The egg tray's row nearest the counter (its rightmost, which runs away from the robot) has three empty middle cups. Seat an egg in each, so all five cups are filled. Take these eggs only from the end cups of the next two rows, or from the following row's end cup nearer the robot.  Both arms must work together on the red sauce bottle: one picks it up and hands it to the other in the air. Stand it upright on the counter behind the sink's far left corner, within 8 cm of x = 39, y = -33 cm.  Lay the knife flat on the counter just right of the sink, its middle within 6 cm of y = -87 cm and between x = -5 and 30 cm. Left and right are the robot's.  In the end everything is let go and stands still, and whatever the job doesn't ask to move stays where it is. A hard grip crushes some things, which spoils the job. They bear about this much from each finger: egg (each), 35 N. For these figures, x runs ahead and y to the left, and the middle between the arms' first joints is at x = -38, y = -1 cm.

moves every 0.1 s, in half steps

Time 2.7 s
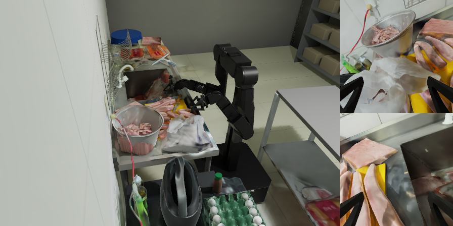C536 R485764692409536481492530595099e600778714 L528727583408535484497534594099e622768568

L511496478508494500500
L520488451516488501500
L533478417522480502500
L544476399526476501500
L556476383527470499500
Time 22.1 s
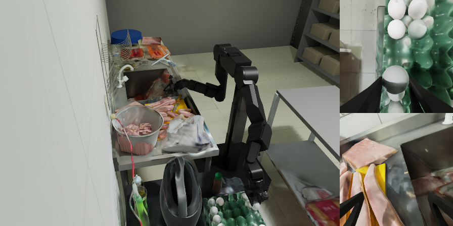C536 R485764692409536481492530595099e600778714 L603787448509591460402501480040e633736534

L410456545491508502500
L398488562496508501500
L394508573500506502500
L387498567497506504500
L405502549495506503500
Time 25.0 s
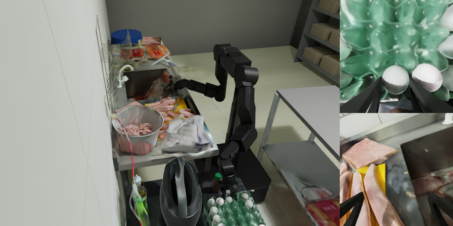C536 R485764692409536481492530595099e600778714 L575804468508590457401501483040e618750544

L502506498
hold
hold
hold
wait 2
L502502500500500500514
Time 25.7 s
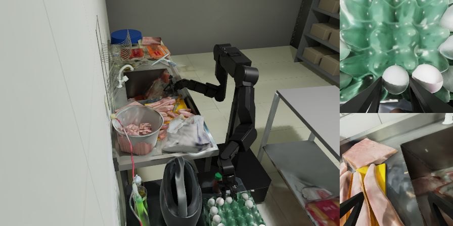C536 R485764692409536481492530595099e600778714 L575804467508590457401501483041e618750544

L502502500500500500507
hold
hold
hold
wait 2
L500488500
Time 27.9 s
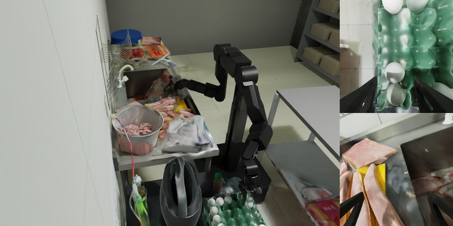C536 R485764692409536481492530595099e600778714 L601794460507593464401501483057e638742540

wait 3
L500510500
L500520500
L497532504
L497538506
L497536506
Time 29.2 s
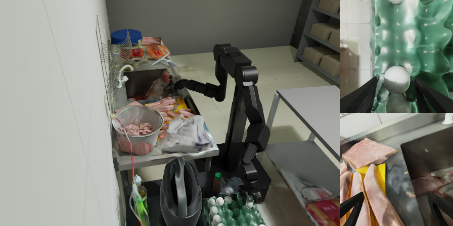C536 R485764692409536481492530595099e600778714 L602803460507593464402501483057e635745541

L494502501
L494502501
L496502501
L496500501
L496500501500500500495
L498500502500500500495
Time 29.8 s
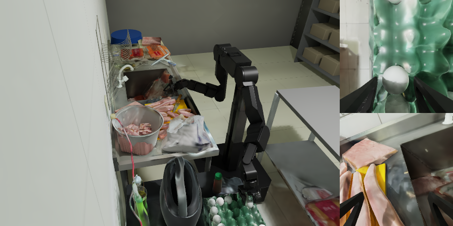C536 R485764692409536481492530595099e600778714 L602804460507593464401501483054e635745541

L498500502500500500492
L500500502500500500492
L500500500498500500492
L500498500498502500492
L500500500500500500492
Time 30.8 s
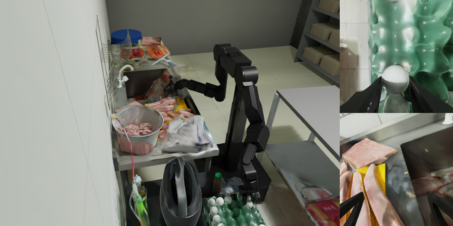C536 R485764692409536481492530595099e600778714 L601804460507593464401501483040e635745541

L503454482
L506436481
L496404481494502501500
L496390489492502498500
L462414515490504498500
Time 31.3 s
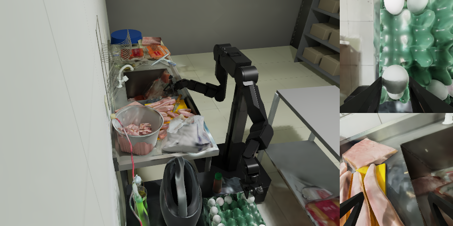C536 R485764692409536481492530595099e600778714 L601788460507594466402500481038e638741538

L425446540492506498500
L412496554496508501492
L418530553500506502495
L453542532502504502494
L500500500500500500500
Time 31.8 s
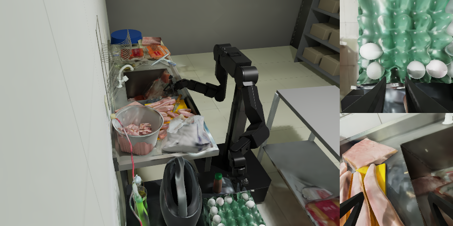C536 R485764692409536481492530595099e600778714 L587790470507593464401501484027e633744540

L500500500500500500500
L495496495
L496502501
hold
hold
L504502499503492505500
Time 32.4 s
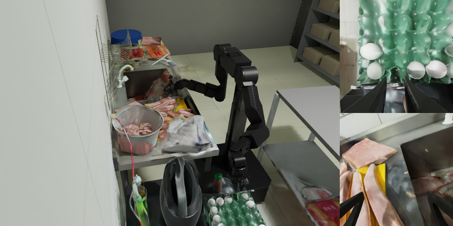C536 R485764692409536481492530595099e600778714 L587789469507593464401501484026e633744540

L509502496504482509500
L511502494509470518500
L514504492512460523500
L520506490513456525506
L518508491515456525506e483496493
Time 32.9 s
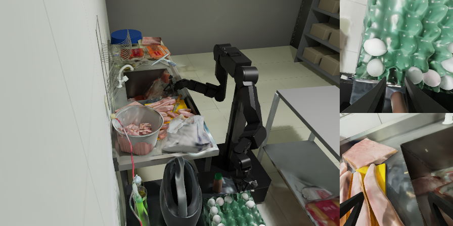C536 R485764692409536481492530595099e600778714 L590789468500596472411487456029e630745540

L522508492516454523507e485494493
L525502487512456521500
L522492480509456524505
L522494484511456525500
L521498486513456525505
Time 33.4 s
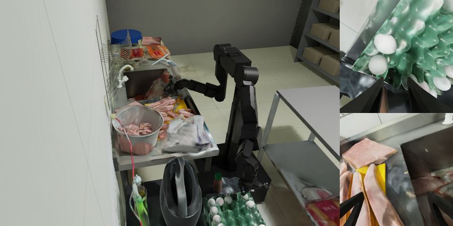C536 R485764692409536481492530595099e600778714 L595791466491598481438479425036e625745540

L521498486513456527500
L521498486513454527505
L519498487513454525500
L514496489513456527505
L514498489513458529500
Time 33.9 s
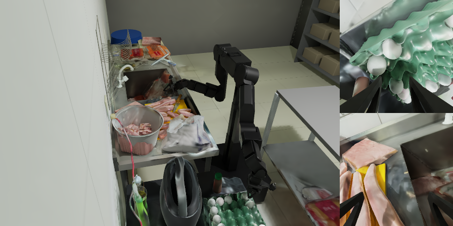C536 R485764692409536481492530595099e600778714 L601791463478596484476479405043e619744538

L514500489513458527500
L513502488513458527500e462484488
L506512491511464527505e462484488
L497522493509470526505
L494530499507484516500
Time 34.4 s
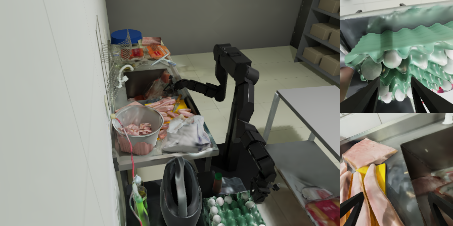C536 R485764692409536481492530595099e600778714 L606795461468593483509485402047e613742536

L490530500504496511500
L490518500
L496506501
L501496496
L503494496
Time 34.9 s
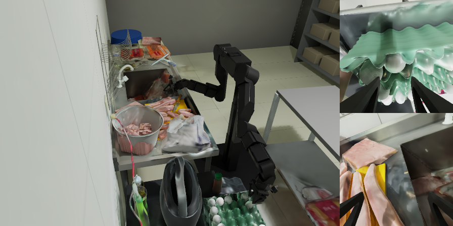C536 R485764692409536481492530595099e600778714 L604798462466592484510486401047e613741536

L503494496
L503496496
L501496496
hold
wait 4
L498502500500498492500
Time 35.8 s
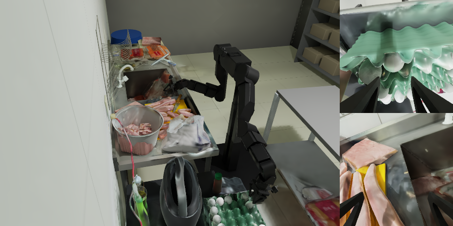C536 R485764692409536481492530595099e600778714 L605798461467593484510486401047e612741536

L498504500502498482500
L488504500502498478500
L487506502503498476500
L483510505505498476500
L478516508505498476500
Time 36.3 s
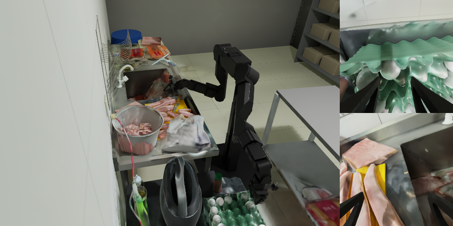C536 R485764692409536481492530595099e600778714 L607798460490598484511485402047e606738535

L474514509505500485500
L478512510504500489500
L486508508504502493500
L485506505
L489506506
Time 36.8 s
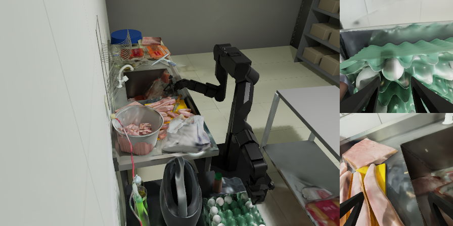C536 R485764692409536481492530595099e600778714 L605800461497599486510486401047e602737534

L493504505
L493502503
L496502501
L493502503
L495502503
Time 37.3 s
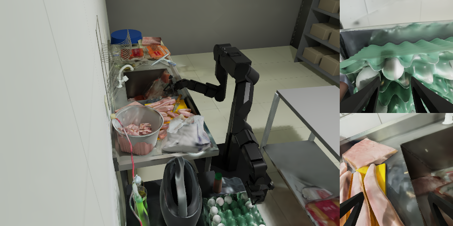C536 R485764692409536481492530595099e600778714 L604800461497599486510486401047e602737534

L498502502
hold
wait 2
L498504502500498498500
L494510501501498494500
L487518502501500494500
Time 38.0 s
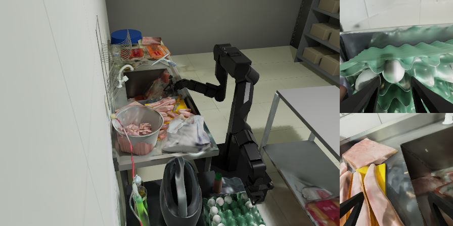C536 R485764692409536481492530595099e600778714 L604801461502599486510486401047e601737535

L485520501
L490518500
L496518499
L507514495
L513510496
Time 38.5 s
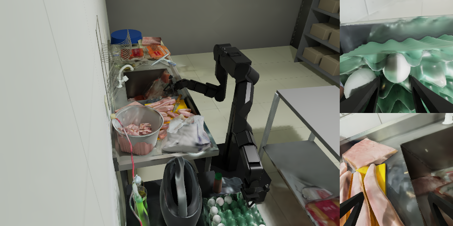C536 R485764692409536481492530595099e600778714 L600806461501599487509487401047e602736534

L515510499
L510508500
L510504500
L513500498
L513500498
L513500496
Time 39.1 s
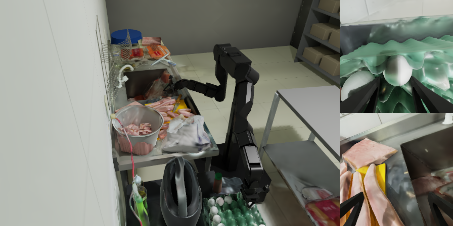C536 R485764692409536481492530595099e600778714 L600807461501599487509487401047e603736534

L513500496
L511500498
L506500499
hold
L504500499
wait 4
L504500499
L507500497
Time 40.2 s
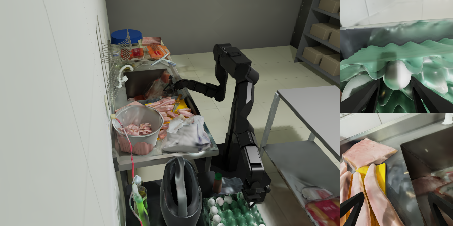C536 R485764692409536481492530595099e600778714 L602807461501599487509487401047e604736534

L507500497
hold
L495502503500500500495
L493504503500500500495
L496502501500500498492
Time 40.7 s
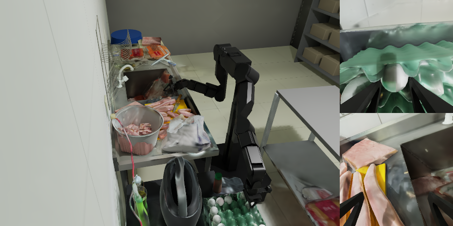C536 R485764692409536481492530595099e600778714 L604807460502599487510487401042e605736533

L496500499500500500492
L492500500500500502492
L493502503500500500492
L500500500500500500495
L500502502500500500495
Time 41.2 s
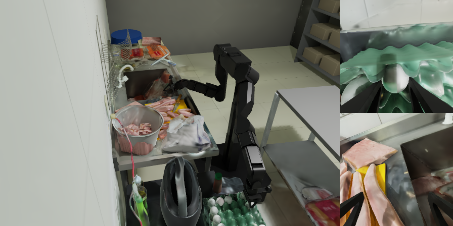C536 R485764692409536481492530595099e600778714 L604807460502599487510486401040e605736533

L500488498500500500506
L501476496
L502456488
L501444486
L502424488496500497500
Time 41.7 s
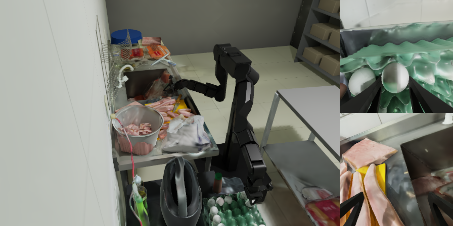C536 R485764692409536481492530595099e600778714 L603799460501599488509488401040e603735533

L504412493
L506422499489514486500
L515440509484528477500
L520472522483538462500
L526484525481538460500e537574552
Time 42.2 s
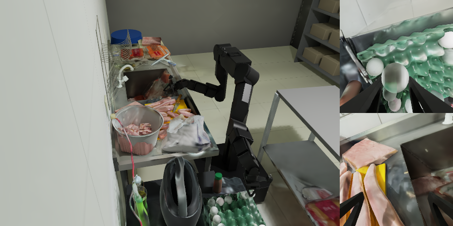C536 R485764692409536481492530595099e600778714 L602786464510598481486482403040e602743539

L527482520479540461500e539568552
L506486522481540474500
L515490527480542466500
L511488525480542468500
L507488526481542470500e532552563
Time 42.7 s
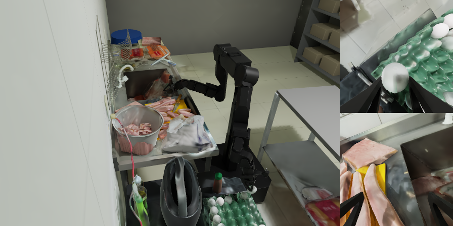C536 R485764692409536481492530595099e600778714 L605785470525588461446479418040e615757552

L505488527481542470500e527552569
L497500538486540479500
L509498536483540474500
L504492533480542476500
L495494536480544478500
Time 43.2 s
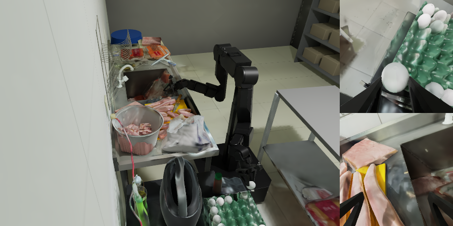C536 R485764692409536481492530595099e600778714 L605785478525576440417485447040e626767567

L498500540480544478500
L498504542480544480500
L495508546479544482500
L493510547479544484500
L490518551480544488500
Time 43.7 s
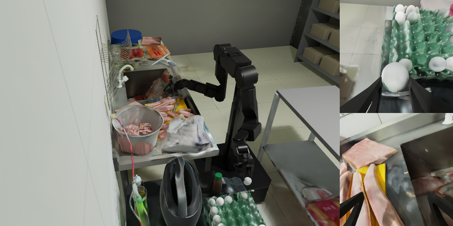C536 R485764692409536481492530595099e600778714 L603788487508559420401494486040e644770584

L492522553480544490500
L489530557479546494500
L486536558480546498500
L488544559482544498500
L487546557482544500500
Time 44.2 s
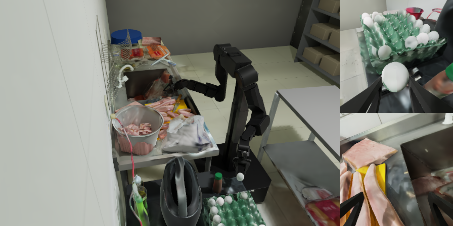C536 R485764692409536481492530595099e600778714 L596794500471540413405496530040e660766598

L495566548486536497500
L504590542491528494500
L508594524499514496500
L512592513505504495500
L510570502
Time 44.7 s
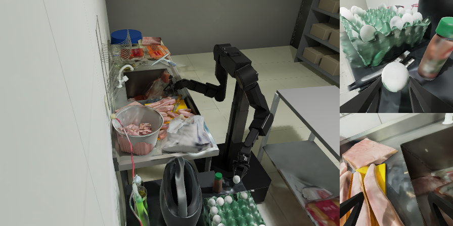C536 R485764692409536481492530595099e600778714 L597811507457534416411501546040e665764599

L504558501
L494530501
L494514499
L494502497
L494500497
L494500497
L494500497
L494500497
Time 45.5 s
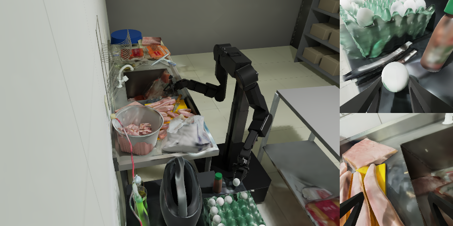C536 R485764692409536481492530595099e600778714 L597817508458535417411500546040e664764599

L494500497
L498498498
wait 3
L500506498502500498500
L500514500507500497500
L500520500507500497500
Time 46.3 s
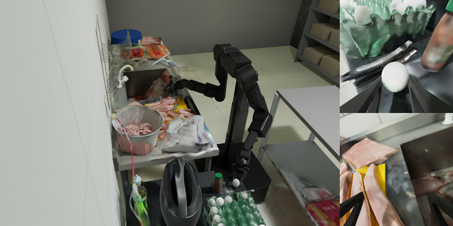C536 R485764692409536481492530595099e600778714 L597818507458537417411500546040e663765598

L500522500505500497500
L500522500
L500520500
L502518502
L500514502
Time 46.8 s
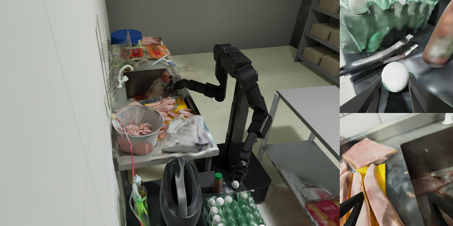C536 R485764692409536481492530595099e600778714 L597822507458539418411500546040e662765597

L500508500
L500508500
L502508502
L502508502
L502508502
L504508503
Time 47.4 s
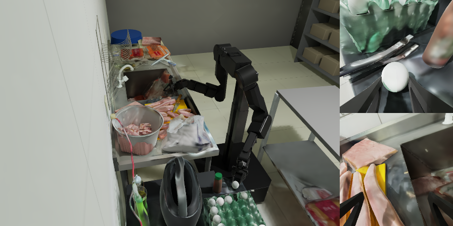C536 R485764692409536481492530595099e600778714 L596822507458538418411500546040e662765596

L503506505502500498514
L502506502502500498509
L502502502502500498505
hold
hold
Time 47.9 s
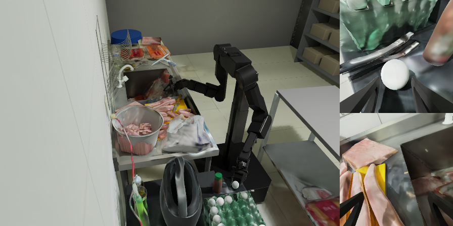C536 R485764692409536481492530595099e600778714 L597823507458540419411500546049e662765596

hold
L500498500500500500514
L502500500500500500514
L502500500500500500509
hold
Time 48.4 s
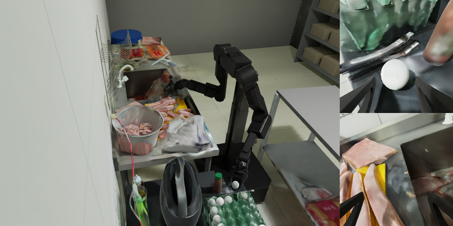C536 R485764692409536481492530595099e600778714 L597823507458540419411500546061e662765596

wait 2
L500498500509498498500
L500496498518496493500
L493484495524494491500
L490478490531494488500
L487470485531494488500
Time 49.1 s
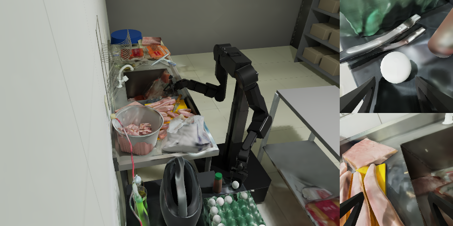C536 R485764692409536481492530595099e600778714 L598825509469565430409500541061e661765594

L487470483531494488500
L484476487533494490500
L479476484533494490500
L481478484529494489500
L481480484526494491500
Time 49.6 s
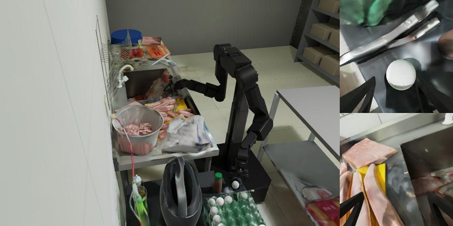C536 R485764692409536481492530595099e600778714 L599823508484587453406501534061e659764584

L482486490520498494500
L483490491513500496500
L493496495506498499500
L494500497
L496502499
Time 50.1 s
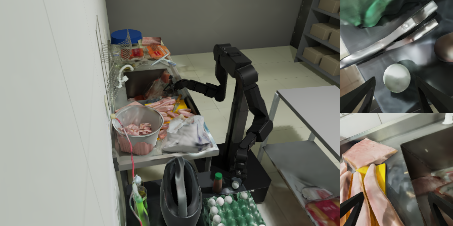C536 R485764692409536481492530595099e600778714 L597821507487591460406501533061e657763579

L496504499
L496504499
L496504499
hold
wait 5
L496498497500500500495
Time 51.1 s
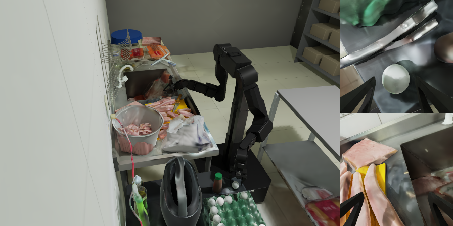C536 R485764692409536481492530595099e600778714 L596821507487591461405500532061e656763579

L495496493500500500495
L495494493500502500492
L499496494500502500492
L502498498500500498492
L502500498500500498492
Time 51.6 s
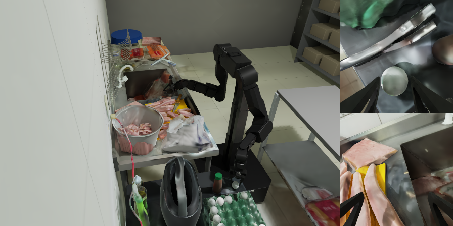C536 R485764692409536481492530595099e600778714 L596821506486591461405500533046e656763578

L500498498498500500492
L501498496498500500492
L502498500500500500492
L500498498500500500495
L500498498498500500495
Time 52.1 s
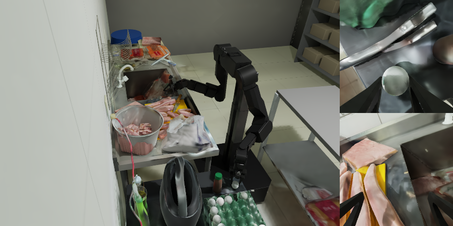C536 R485764692409536481492530595099e600778714 L596821506487591461405500533040e656763578

L500486498498500500506
L500474500
L503448496498496500500
L500424490496494501500
L497394483493490503500
